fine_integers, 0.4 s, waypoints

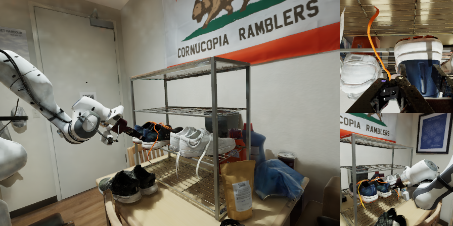R 565 71 292, 78 -13 -61, 14 99 -3, 42. Camera 110 -657 514, 67 73 -12, 73 -68 -6
56474,7052,29226,1397,22287,-1087,4161

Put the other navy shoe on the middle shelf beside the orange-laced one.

59324,7936,30194,1521,22163,-614,4161
